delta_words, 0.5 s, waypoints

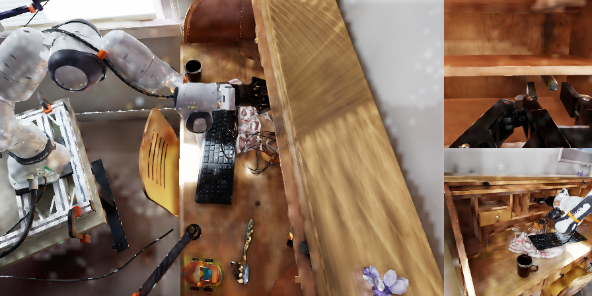R 186 754 579, 98 13 13, -13 0 99, 34. Camera 1015, -1 89 45, 100 1 0

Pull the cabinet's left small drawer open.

R left 83 up 11 away 32 tipnear 3 ccw 1 tipleft 14 open 12
